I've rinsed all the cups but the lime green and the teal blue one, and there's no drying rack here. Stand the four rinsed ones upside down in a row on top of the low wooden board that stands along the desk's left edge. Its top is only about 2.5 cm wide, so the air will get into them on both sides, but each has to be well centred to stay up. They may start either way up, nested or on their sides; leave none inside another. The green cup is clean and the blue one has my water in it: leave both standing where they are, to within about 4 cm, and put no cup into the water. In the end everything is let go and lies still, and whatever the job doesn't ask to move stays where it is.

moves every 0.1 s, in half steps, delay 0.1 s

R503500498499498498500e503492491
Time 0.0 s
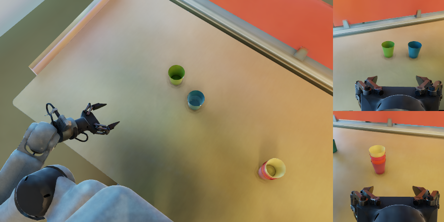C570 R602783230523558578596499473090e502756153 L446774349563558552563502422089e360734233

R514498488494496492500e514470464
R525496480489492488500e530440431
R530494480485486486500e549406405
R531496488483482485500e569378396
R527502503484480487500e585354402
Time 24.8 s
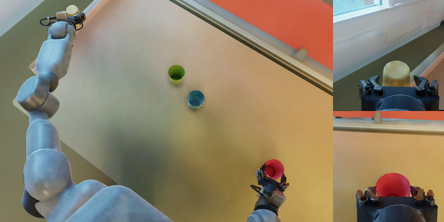C570 R603805298542562566587494450075e588708171 L386802484486558580599501517079e395728342

L502504499
hold
hold
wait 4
R500472500 L502482482
R500444500 L504466463
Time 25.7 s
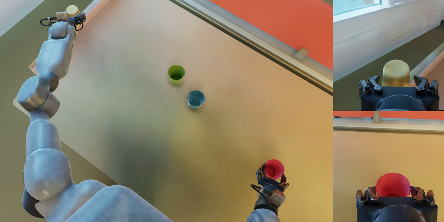C570 R602805297542563565586495450075e588707171 L386802483485559580599502517079e393728341

R506422505 L512454458502504496500
R510414508505500497490 L526454457500504493500
R510414508 L538464457497504485500
R508416509506500501490 L545470459496506481500
R493428525508502509490 L544478458494504480500
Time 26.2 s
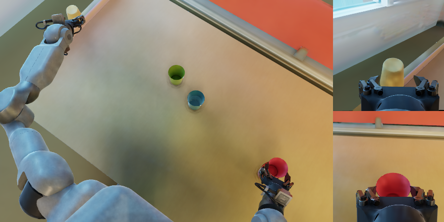C570 R601790297540564565587496450075e587701167 L390793473491561579599494516079e375727330

R477440540509502513490 L546480458494504480500
R463458552510502518490 L548482460495504479500
R458468558513502518490 L548484460494502480500
R453476559511502516490 L548486460495502482500
R455482558510502518490 L549484461496504481500
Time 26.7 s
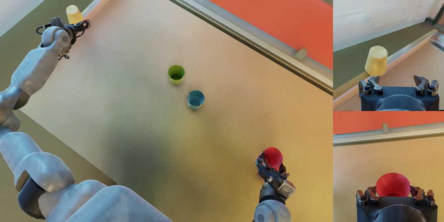C570 R592781306532566568585512448075e588702170 L402790462505566575596476515080e367724325

R453484562511502519490 L547486463495504479500
R459484560510504518490 L547486463494502480500
R456486560510502518490 L547486463494502480500
R454486561511502519490 L549486461495504479500
R456488560511504519490 L547486463496504481500
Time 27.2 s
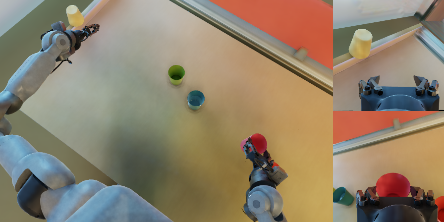C570 R578780319521567571580530448075e590711179 L415787452520568570590459514080e362722320

R456488560511504519490 L547486463495502482500
R455488558509502520490 L549486461494502480500
R457488557508502519490 L547486463494502480500
R458486558510504518490 L547486463495502479500
R456488560511504519490 L550486463495504479500
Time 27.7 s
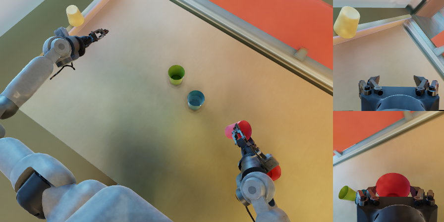C570 R565779332510565575571548449075e591719190 L428784442534567566581444515080e358721316

R455492558509502520490 L549488461494504480500
R454494556509504520490 L550488460494502480500
R454492556509504520490 L550488460494502480500
R451492556508502519490 L550488460495502479500
R455492555508504519490 L549488461495502479500
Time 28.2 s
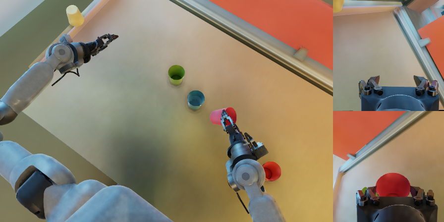C570 R552778346501561579560563451075e589728200 L440781432548563561570430517080e356723313

R454492556509504520490 L549490459492504478500
R453494555509504520490 L549486461492504478500
R454494553509504520490 L549486461494502480500
R453494555508502522490 L548488460494502480500
R455494555508504522490 L549488459494502477500
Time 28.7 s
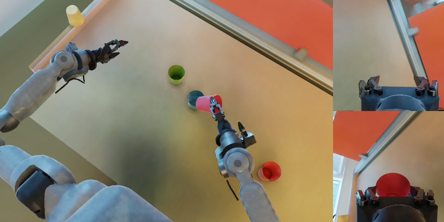C570 R538777358491555583546576454075e584736211 L453779422561556556556420520080e356728308

R457492557509504520490 L549488461494502477500
R453494555508504519490 L549488461494502480500
R454496553506504520490 L547486463494502480500
R453494555508504522490 L549486461494502477500
R457494554509504520490 L548488460492502478500
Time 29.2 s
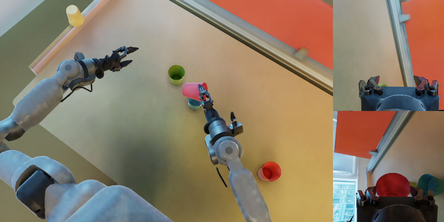C570 R525776372484548586530586458075e577744221 L466776412572546552540411523080e358734303

R454496553509504520490 L548490460494502480500
R454496553506504520490 L548490460494502480500
R454496553506504520490 L549492459492504478500
R475494534504504512490 L529494475496502488500
R479498529502504510490 L525494480496502491500
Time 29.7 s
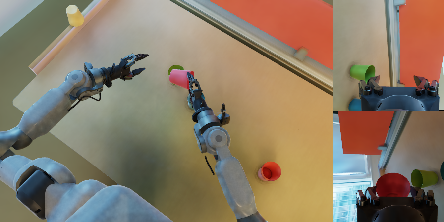C570 R513774384477539589514592463075e568750230 L478774403580535548524407528080e361742298

R479496534506504513490 L528490478496502488500
R475498534506504513490 L532492476495502486500
R488500521502502506490 L519494485497500492500
R491496518502502506490 L515494490498500494500
R494496519503502508490 L515494487497500492500
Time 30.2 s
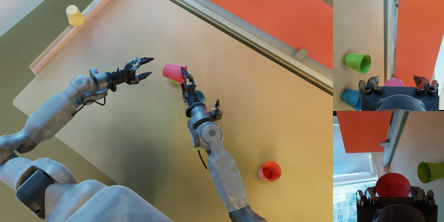C570 R507774390475535590505594465075e563753235 L484772398583530546517406530080e364745296

R492496520502502506490 L515496487497500492500
R496498515502504503490 L512494489
R497496514502504503490 L510496490499502496500
R499498513 L510496493e509512492
R501498512502502503490 L508500494498500497500e509512492
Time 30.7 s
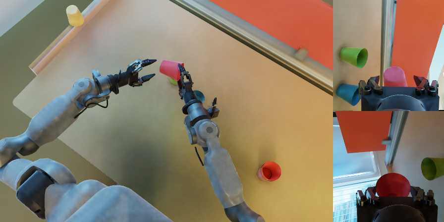C570 R503774393474533591501594466075e560755237 L487771395585526545512406531080e365747295

R501496512 L505496497
R501498512502502503490e504492509 L505494497499500496500
R501496509e507490510 L505496497
R507498507
R513498505
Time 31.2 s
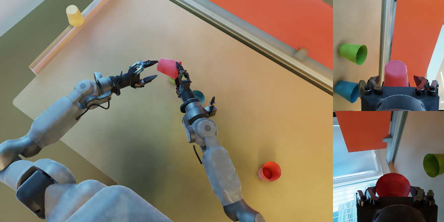C570 R501773394473531591498595468075e559754239 L488771394586524545510406532080e366749294

R512498504
R511498505
R511498505
R508498502
R506498501
